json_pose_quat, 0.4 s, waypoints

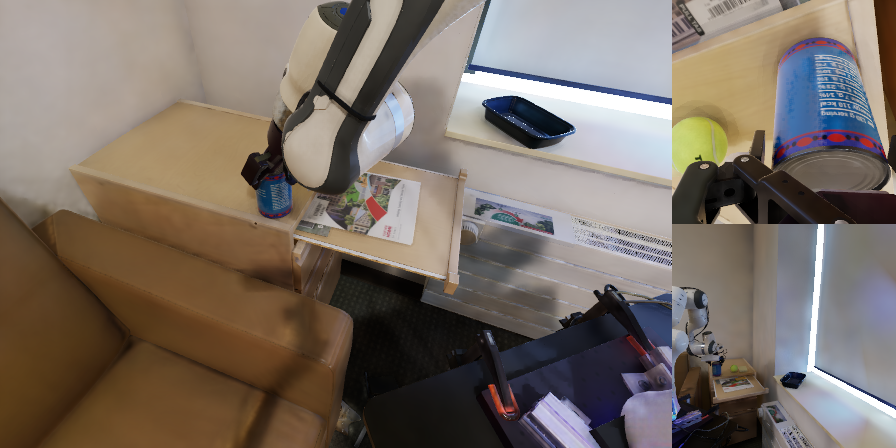R 593 338 42, 41 23 -88, -50 87 0, 89. Camera 61 408 451, 65 -26 -71, -31 -95 5
{"arm": {"position": [0.593, 0.338, 0.042], "rotation": [0.233, -0.249, 0.938, 0.062], "gripper": 0.089}}

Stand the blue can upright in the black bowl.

{"arm": {"position": [0.599, 0.341, 0.033], "rotation": [0.235, -0.250, 0.937, 0.062]}}
